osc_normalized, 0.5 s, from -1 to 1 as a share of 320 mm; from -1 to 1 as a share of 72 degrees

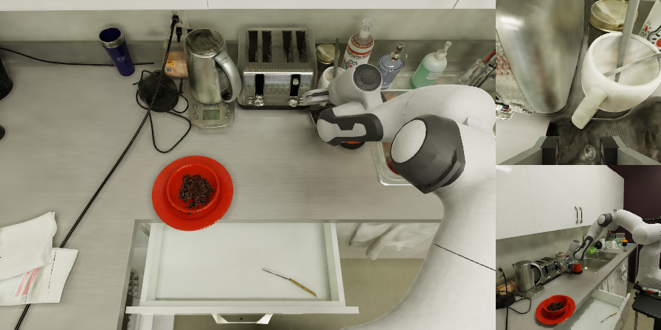R 758 -49 304, 48 8 -87, 17 -99 0, 29. Camera 90 212 1141, 45 1 -89, 0 -100 -1

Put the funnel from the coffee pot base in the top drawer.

[-0.109, -0.096, 0.114, 0.001, 0.059, -0.060, 0.76]
